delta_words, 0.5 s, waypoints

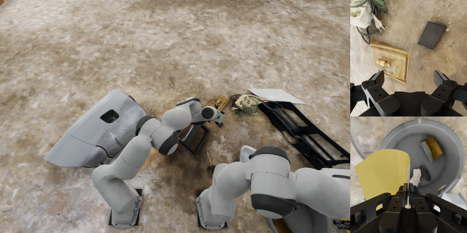R 758 936 33, 1 98 18, -100 1 0, 3. L 315 1138 755, 33 79 52, -43 62 -66, 85. Camera 1246, 2 84 54, 100 -2 0

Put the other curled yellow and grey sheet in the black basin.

R left 17 down 2 away 7 tipaway 1 tipleft 1 close 3 L left 1 tipaway 0 close 1
